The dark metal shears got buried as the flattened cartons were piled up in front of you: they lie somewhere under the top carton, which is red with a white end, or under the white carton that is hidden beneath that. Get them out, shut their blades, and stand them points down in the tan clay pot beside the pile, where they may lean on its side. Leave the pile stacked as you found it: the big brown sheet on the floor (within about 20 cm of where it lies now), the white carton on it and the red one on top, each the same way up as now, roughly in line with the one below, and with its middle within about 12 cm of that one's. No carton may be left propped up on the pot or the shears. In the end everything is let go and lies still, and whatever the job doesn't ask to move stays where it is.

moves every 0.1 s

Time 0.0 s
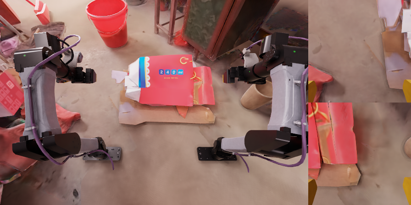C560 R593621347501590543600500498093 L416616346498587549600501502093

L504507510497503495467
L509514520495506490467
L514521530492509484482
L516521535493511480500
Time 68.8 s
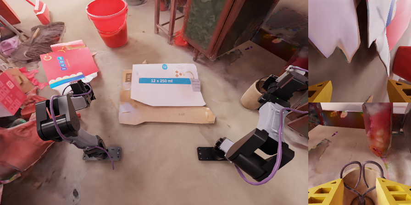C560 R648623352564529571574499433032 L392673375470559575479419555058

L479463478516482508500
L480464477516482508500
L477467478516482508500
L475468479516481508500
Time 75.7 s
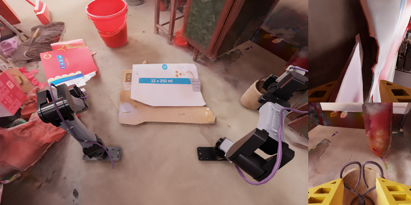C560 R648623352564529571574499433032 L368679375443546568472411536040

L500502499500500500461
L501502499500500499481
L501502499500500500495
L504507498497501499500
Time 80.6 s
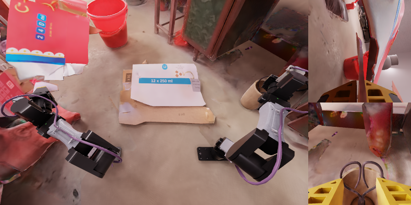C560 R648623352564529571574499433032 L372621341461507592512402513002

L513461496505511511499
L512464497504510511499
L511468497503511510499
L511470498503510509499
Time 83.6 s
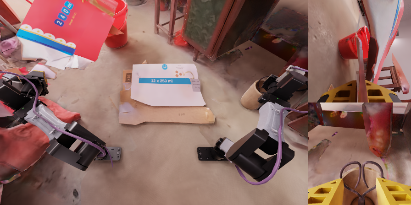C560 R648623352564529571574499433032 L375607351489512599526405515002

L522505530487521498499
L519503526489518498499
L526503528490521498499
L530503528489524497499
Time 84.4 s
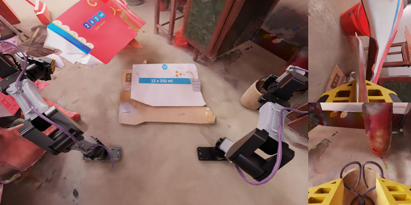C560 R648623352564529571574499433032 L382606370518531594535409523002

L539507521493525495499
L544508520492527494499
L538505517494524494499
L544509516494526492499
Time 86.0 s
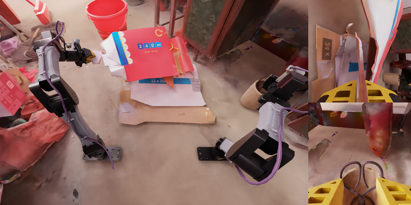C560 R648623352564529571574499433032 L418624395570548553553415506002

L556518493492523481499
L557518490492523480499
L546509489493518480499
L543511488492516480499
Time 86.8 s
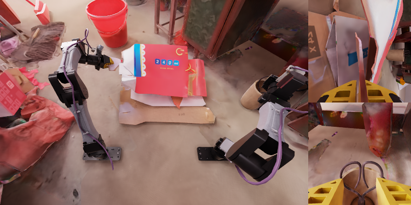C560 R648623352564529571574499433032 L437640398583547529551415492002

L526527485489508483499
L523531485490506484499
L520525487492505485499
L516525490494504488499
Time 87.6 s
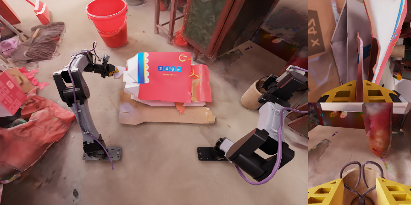C560 R648623352564529571574499433032 L440655396586544524547412496002

L512519492497504497499
L511521492497504498499
L510522492497504499499
L510522492498504500499
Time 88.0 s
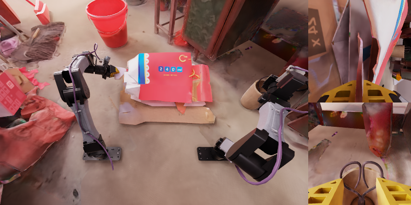C560 R648623352564529571574499433032 L441657396587544524546411496002

L510523492498504501499
L509524492498504502499
L509519492499504502499
L508517492499505502499
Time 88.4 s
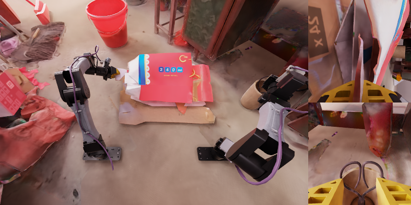C560 R648623352564529571574499433032 L441659396587543524545411497002

L508515492499505502499
L507514492499505502499
L507514491499505502499
L507514491499505502499
L507514492499504502499
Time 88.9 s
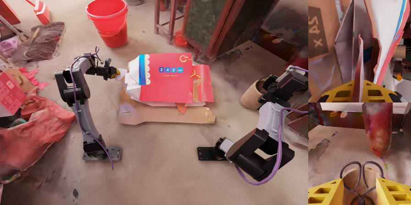C560 R648623352564529571574499433032 L442660396587543524546411496002

L506513492498504502499
L503512493498503502499
L501510495499502502499
L499508496
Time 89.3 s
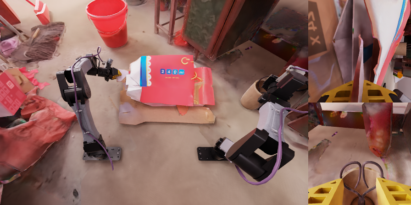C560 R648623352564529571574499433032 L444661395588543521545411495002

L499506497
L499505498
L498504499
L498504499
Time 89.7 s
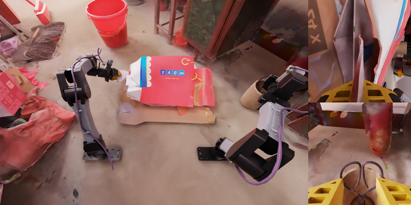C560 R648623352564529571574499433032 L444662394588543521545411495002

L498503499
L498503500
L498502500
L498502500
L498502500
L498502500
L498502500
L499502500
L498502500
L499502500
L499502500
L499502500499500501540
L499502500499500500540
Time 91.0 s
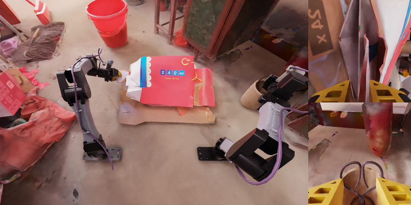C560 R648623352564529571574499433032 L442665394585549520552415492028

L501497500498499497540
L506487500497498491520
L507485500497498489512
L507484500498498489500
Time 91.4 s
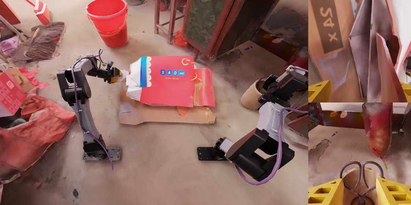C560 R648623352564529571574499433032 L442667394582553520555417493059

L507484500498499489500
L508485500499499490500
L507486500500500491500
L506488500500500492500
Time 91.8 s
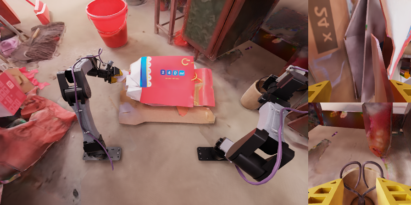C560 R648623352564529571574499433032 L443665394585549520551414496059

L504491500501500494500
L490488497501501497500
L478487495
L475487495
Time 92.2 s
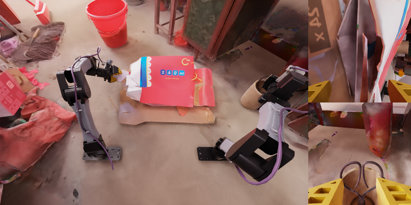C560 R648623352564529571574499433032 L441661394587545520547412495059

L472489493
L477492491
L482494491
L485495492
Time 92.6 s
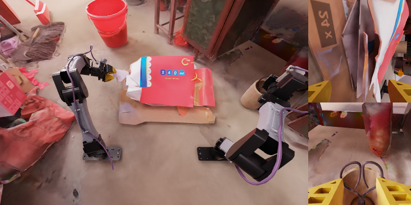C560 R648623352564529571574499433032 L434659393587545521547412495059

L487495493
L488496493
L488496494
L488497494
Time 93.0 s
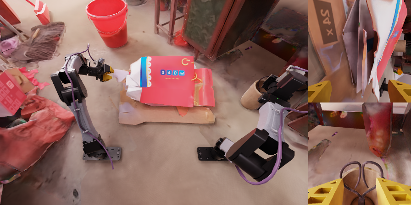C560 R648623352564529571574499433033 L431657392587544520546411495059

L488497495
L490498495
L492499496
L495500496
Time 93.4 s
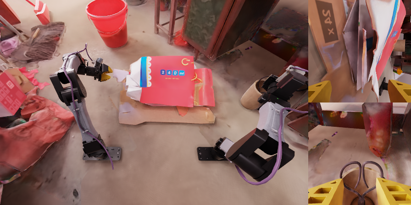C560 R648623352564529571574499433033 L429656392587544520546411495059

L496501497
L496501497
L495501497
L496501498
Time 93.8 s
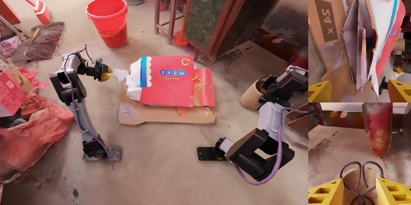C560 R648623352564529571574499433033 L429656391588544520546411494059

L496502498
L498502498
L499503499
L499502499
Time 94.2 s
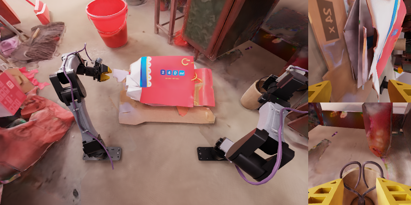C560 R648623352564529571574499433033 L428656391587545520547412494059

hold
hold
hold
hold
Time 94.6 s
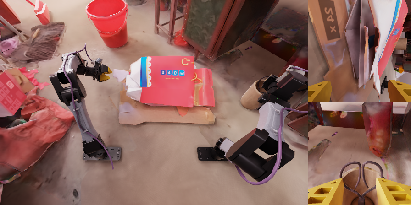C560 R648623352564529571574499433033 L428656391587545519547412494059

hold
hold
hold
hold
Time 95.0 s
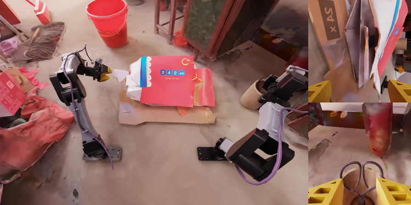C560 R648623352564529571574499433033 L428656391587545519547412494059

hold
hold
hold
hold
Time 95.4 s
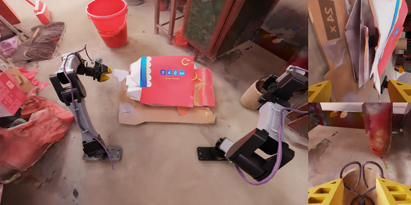C560 R648623352564529571574499433033 L428656391587545519547412494059

hold
hold
hold
hold
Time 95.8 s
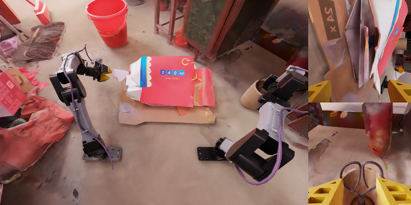C560 R648623352564529571574499433033 L428656391587545519547412494059

done
